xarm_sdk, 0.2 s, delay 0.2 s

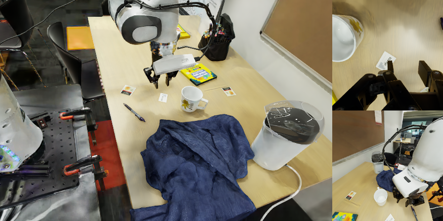R 500 118 146, 13 7 -99, -99 1 -13, 42. Camera 222 -447 653, 34 60 -72, 92 -37 13
arm.set_servo_cartesian([500.2, 117.6, 146.1, -172.7, 3.9, -89.9])
arm.set_gripper_position(408)

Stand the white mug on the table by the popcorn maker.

arm.set_servo_cartesian([560.9, 99.1, 135.8, -173.1, 12.3, -98.8])
arm.set_gripper_position(404)
